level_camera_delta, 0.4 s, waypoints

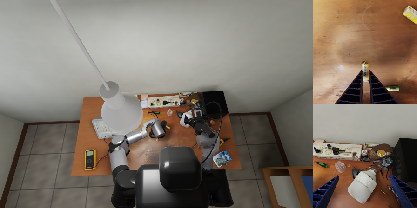R 250 1100 392, -16 56 81, 98 1 19, 103. L -15 1297 255, 0 100 0, 100 0 1, 14. Camera 1336, -2 92 40, 100 2 0

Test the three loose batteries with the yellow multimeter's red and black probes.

L469498526501519500486
